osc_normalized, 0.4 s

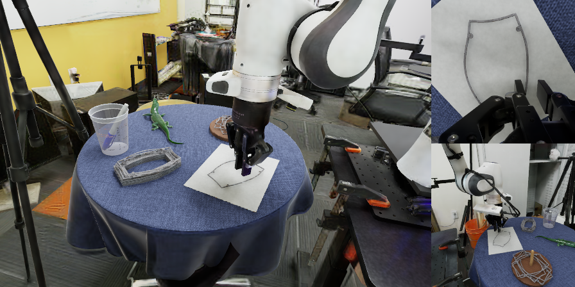R 428 93 46, 0 0 -100, -66 75 0, 23. Camera 413 556 378, 15 -84 -52, -98 -21 6

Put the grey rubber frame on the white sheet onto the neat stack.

[0.000, 0.002, 0.001, 0.000, 0.000, 0.000, 0.49]
